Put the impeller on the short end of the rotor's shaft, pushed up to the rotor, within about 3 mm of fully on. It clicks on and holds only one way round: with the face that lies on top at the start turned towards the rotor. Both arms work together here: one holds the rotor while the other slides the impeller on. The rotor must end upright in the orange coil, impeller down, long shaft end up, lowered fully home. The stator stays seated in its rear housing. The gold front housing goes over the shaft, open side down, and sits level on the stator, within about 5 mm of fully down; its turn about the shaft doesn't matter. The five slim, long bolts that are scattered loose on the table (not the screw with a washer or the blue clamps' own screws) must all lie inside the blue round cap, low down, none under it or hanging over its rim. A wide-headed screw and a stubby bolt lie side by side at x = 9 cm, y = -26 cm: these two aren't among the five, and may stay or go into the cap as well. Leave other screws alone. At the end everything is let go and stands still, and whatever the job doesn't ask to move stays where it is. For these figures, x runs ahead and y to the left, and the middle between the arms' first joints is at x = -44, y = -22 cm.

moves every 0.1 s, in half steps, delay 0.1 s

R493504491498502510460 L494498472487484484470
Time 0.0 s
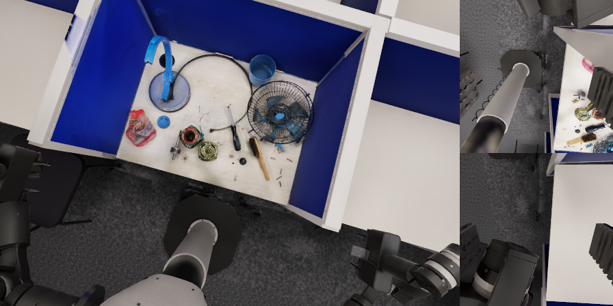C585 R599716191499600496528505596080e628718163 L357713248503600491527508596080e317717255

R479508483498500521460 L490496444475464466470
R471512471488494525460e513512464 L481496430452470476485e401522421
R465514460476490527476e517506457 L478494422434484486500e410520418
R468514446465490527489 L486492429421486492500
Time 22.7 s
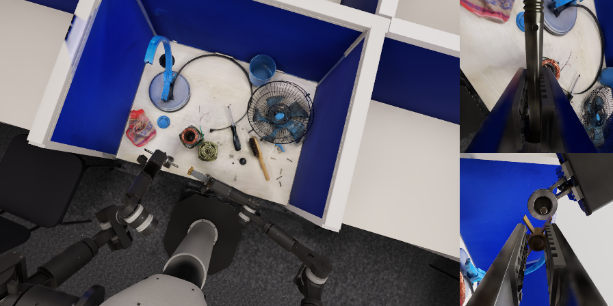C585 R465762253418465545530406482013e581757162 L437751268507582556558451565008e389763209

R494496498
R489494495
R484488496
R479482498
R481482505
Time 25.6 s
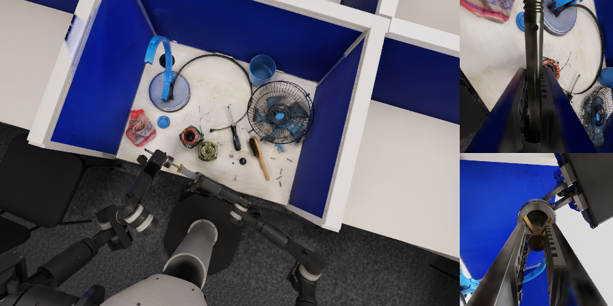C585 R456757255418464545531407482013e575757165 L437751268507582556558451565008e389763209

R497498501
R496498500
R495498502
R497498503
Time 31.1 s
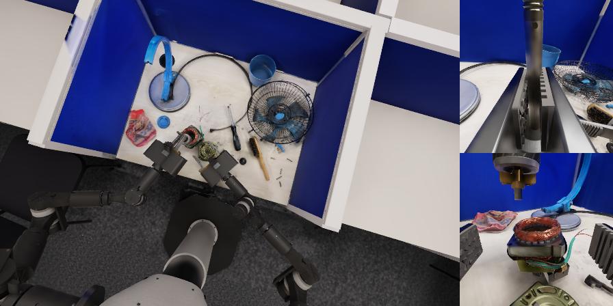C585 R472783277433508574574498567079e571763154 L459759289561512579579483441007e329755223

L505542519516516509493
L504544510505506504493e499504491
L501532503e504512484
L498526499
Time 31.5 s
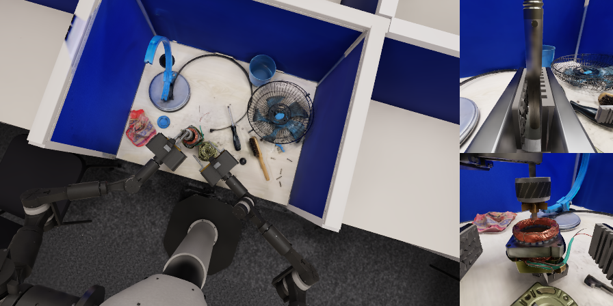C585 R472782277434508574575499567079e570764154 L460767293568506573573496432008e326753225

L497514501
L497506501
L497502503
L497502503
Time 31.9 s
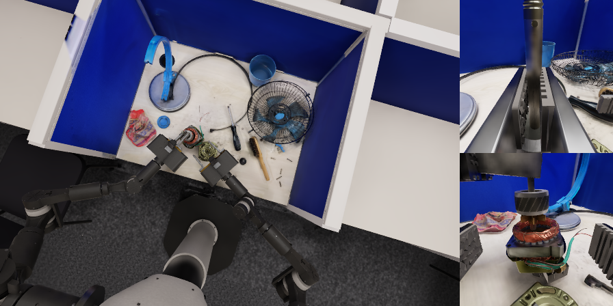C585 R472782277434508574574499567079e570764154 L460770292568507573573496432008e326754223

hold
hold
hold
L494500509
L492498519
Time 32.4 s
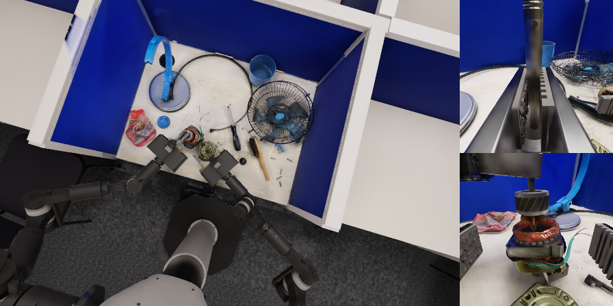C585 R472782277434508574574499567079e570764154 L460770292568507573573495432008e326754224

L498508514
L505518504498502499493
L503520499
L498516499498498499493
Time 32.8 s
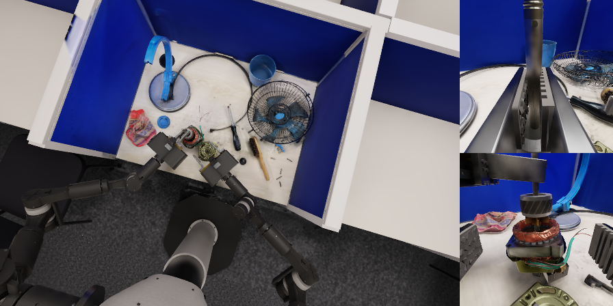C585 R472782277434508574574499567079e570764154 L460772295568508573573494432008e326753224

L498510499
L501504498
hold
hold
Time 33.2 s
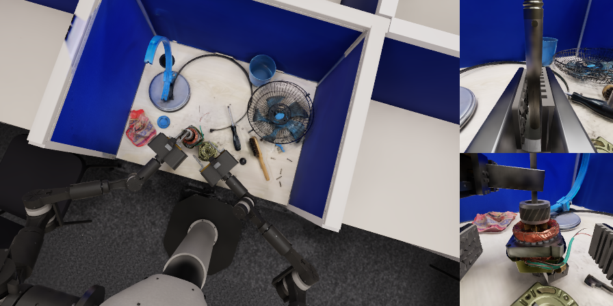C585 R472782277434508574574499567079e570764154 L460774294568508573574494433008e327754224

hold
L501504498
L503508499
L503514499499502497493
L503518499
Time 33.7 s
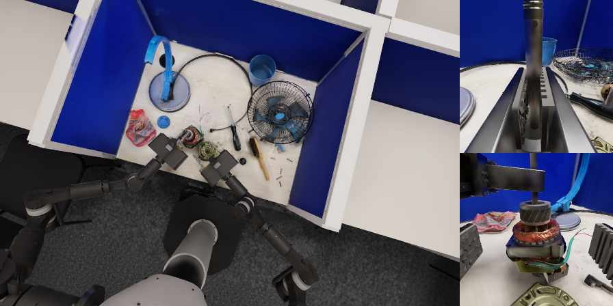C585 R472782277434508574574499567079e570764154 L460775294568508573573493432008e327754224

L500522500
L500524500
L502524501
L503524499
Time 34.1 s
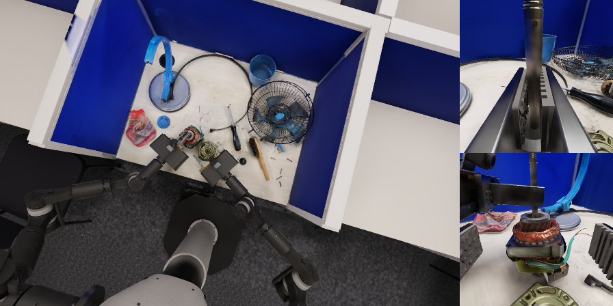C585 R472782277434508574574499567079e570764154 L460779294569507572573492432008e328754223

L503524499
L503524499
L500518500
L500510500e504508491
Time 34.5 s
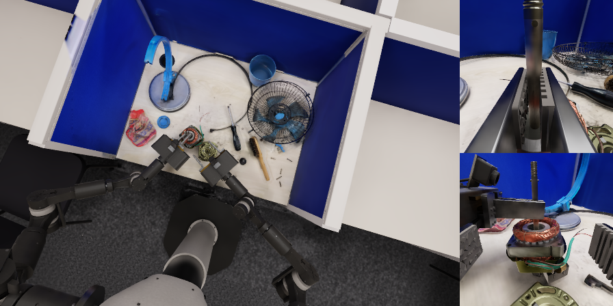C585 R472782277434508574574499567079e570764154 L461784294568507573573492432008e329755223

L500504500e504506491
hold
hold
hold
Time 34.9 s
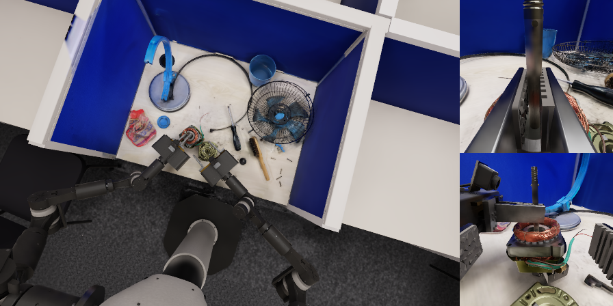C585 R472782277434508574574499567079e569764153 L461785294569507572573492432008e330756222

hold
R507498492500498494460 L500500500500498500527
R517496485500498485460 L500502500500498500527
R535496471499500471473e413538411 L501502498500500500516
R548496457498498458491
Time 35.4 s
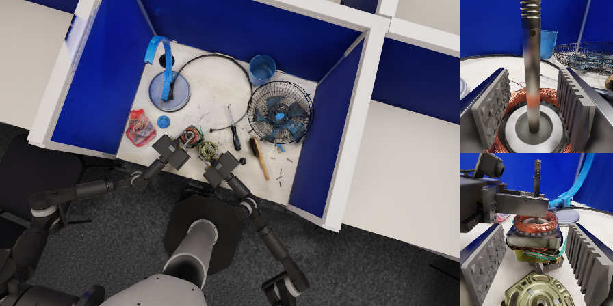C585 R475783275433516572572489569042e562768145 L461784294568507573573492432034e330756222

R565498447499494445495 L493496497
R575502438497490434500 L484492496
R582494441498492430500 L476494484
R585492446498492430500 L470498473
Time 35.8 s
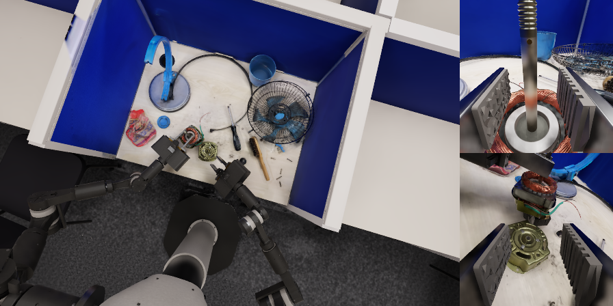C585 R486783265440542568559465573036e558771135 L461783293568506573573492432034e329756222

R586498449492490430500 L471500466505500509540
R587498451492490430500 L471500466510500517540
R590502455489490431500e524486542 L482500469517502533523
R587504456487490432500e512486544 L496500472522502546500
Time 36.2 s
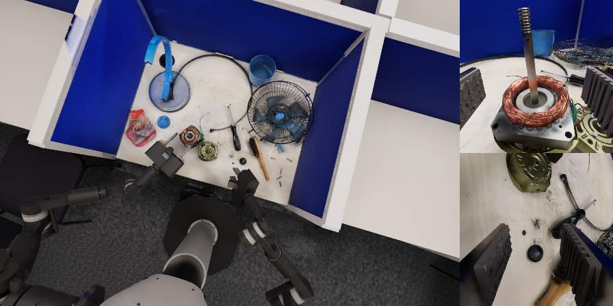C585 R509785251472575560525445580036e568769141 L454782286568509573573505431072e323756218

R590510465482488432500 L512492481524502553500e512514486
R593516473480486433500 L523488486525502560500e533516498
R599522484476482436500e516478550 L532492485516498563500
R601530491473478439500e515480543 L537498483508494564500
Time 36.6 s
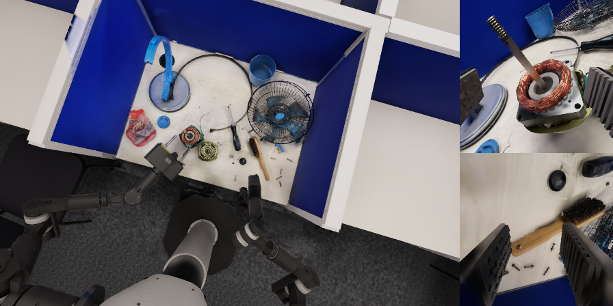C585 R529788243509588547489455588036e572764151 L454782284560525576560549437074e326757217

R597538505472476447500 L551500480497496561500
R598542518470470451500 L554504483486494561500
R590542528473470461500 L565506488471496555500e661500535
R576538535476474473500 L571510490461498549500e668486532
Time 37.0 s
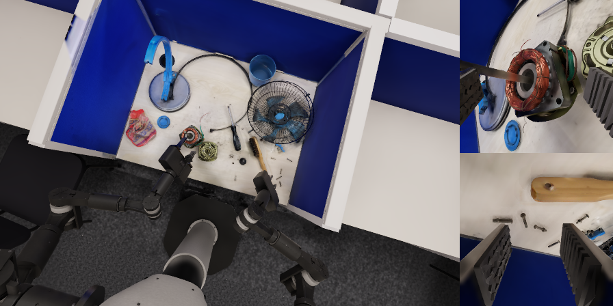C585 R550797244535588532457485589036e578759160 L462786281536555575533568435074e350757226

R552528526485482483500e515486515 L571512490451500541500
R534516518493488491500e507496505 L579516487444506536500
R513510505495496496500 L572516493442510530500
R506500500 L571518495438514524500
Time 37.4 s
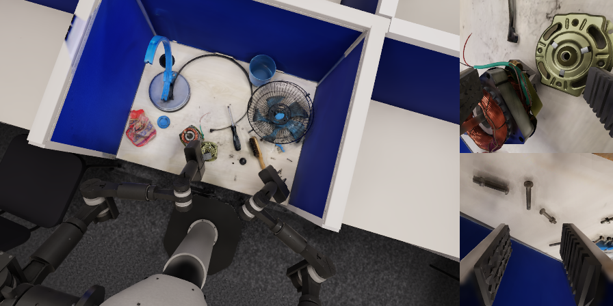C585 R559802249542586528444500583036e583756163 L474793278513588545511544411074e382750234

L564514498445514519500
L556512499452514513500
L539506501468510509500
L523502501482504508500e550444516
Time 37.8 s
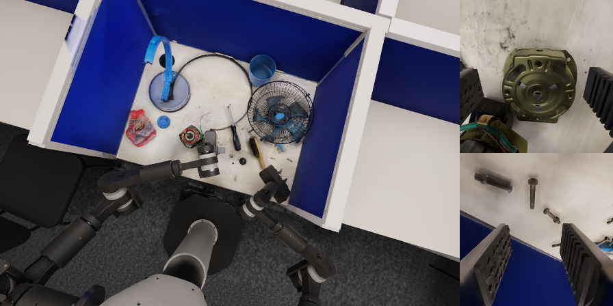C585 R560802249542586528445500583036e583756163 L485798277502600506496506400074e403735240

L509502499491502505500e521466513
L499496508
hold
hold
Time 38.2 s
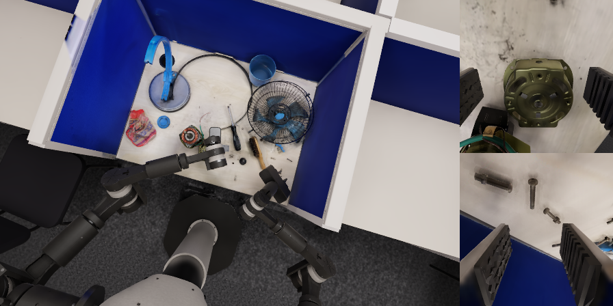C585 R560802249542586528445500583036e583756163 L487798277501600500495500400074e409728242

hold
R494510498499502502484 L499512497500502500494
R489518495501506503484 L497524497500502500494
R490526494500508500494 L501534492
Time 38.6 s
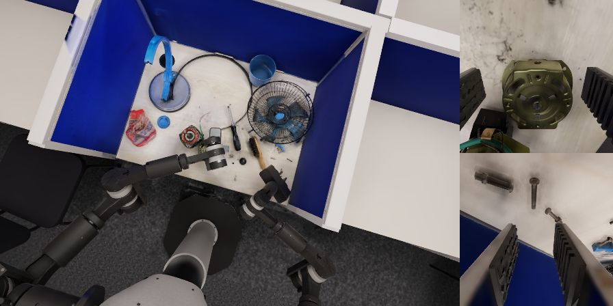C585 R560803248543586527446500584024e582756163 L487799276501600500494500400070e409729241

R491532494500508500500 L506540490
R494522498 L504540491498502499500e502496501
R497512497 L500536494e500494506
R499506497 L494520509
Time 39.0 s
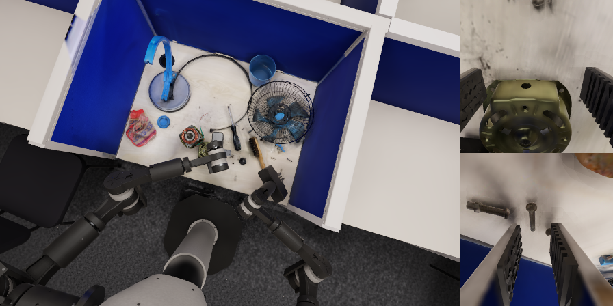C585 R559808248543587525450500587021e580757163 L489808273502600499493499400069e410730239

L492510514503498503500
L497504507502498501466
L500502500500500500466
L497502501500500500481e495490511
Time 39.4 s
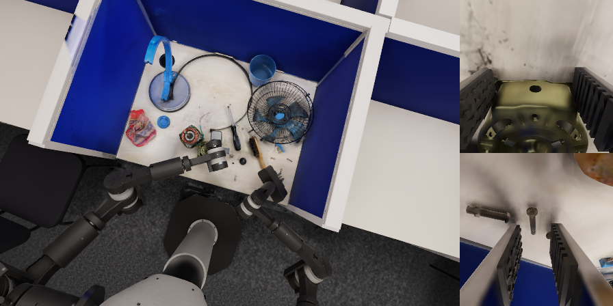C585 R559808248543587525450500587021e580757163 L488810276500600500494500400055e410729240

L500500500500500500481e495490511
L495500507502500501481
hold
hold
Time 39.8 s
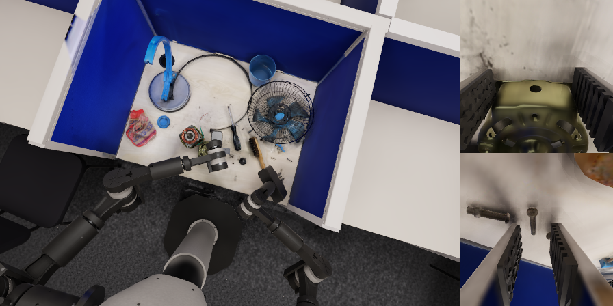C585 R559808248543587525450500587021e580757163 L488810275501600500493500400055e410728241

hold
hold
hold
hold
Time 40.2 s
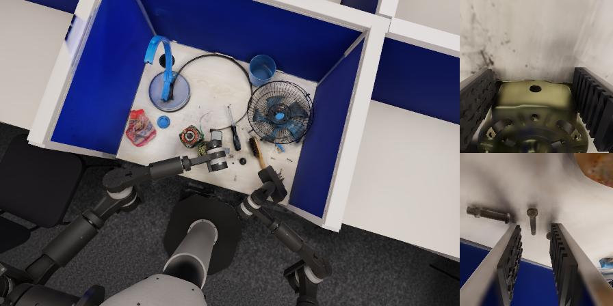C585 R559808248543587525450500587021e580757162 L488810276500600500493500400055e409729241

hold
R500502500
R502502501
R504502500
hold
R502504501
R500506500
hold
R500502500
